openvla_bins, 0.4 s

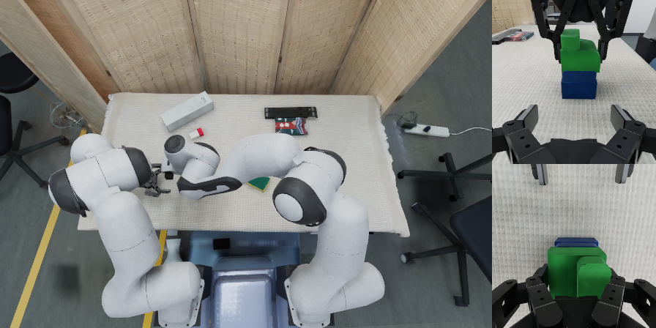R -222 69 1089, 0 40 91, -2 -91 40, 60. L -335 75 1116, 94 11 34, 4 92 -40, 85. Camera 1104, 1 -40 -92

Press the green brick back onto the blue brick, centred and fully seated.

127 131 136 128 128 128 59 128 128 128 128 128 128 254
